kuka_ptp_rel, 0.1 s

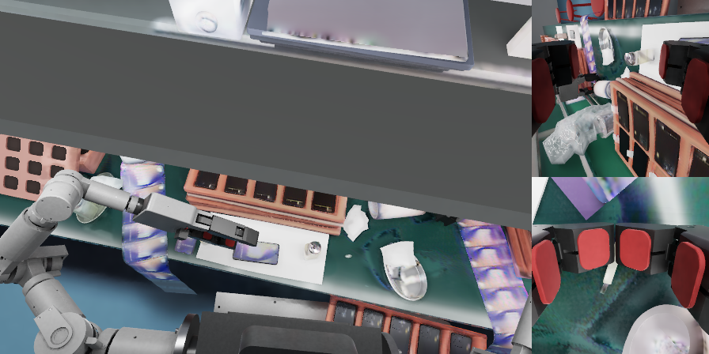R joints 6 63 -29 -35 -67 -80 -59, 525 -601 -6, 0 -2 -100, -88 47 -1, 1. L joints 18 37 -43 -107 -127 75 131, 284 126 266, -9 -85 -53, 11 52 -85, 106. Camera 79 54 1171, 41 2 -91, 9 -100 2

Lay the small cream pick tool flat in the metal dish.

R: PTP_REL {A1 0.50, A2 -0.47, A3 -0.30, A4 -1.94, A5 -0.17, A6 0.45, A7 -0.22}
R: GRIP(0.0)
L: GRIP(105.6)
